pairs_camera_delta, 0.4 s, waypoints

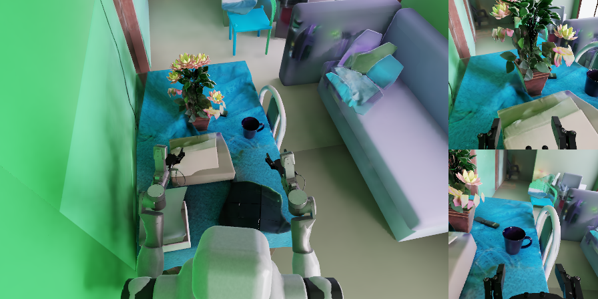R 226 19 1163, -17 -67 72, 97 -22 2, 70. L -221 1 1170, 13 -67 73, 99 12 -7, 70. Camera 1227, 1 -57 -82

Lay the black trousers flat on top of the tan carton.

R: position x=-39 y=+94 z=-2 rotation rx=+10.2 ry=+20.0 rz=-17.5 | L: position x=-17 y=-44 z=-51 rotation rx=+15.0 ry=-0.9 rz=-4.2
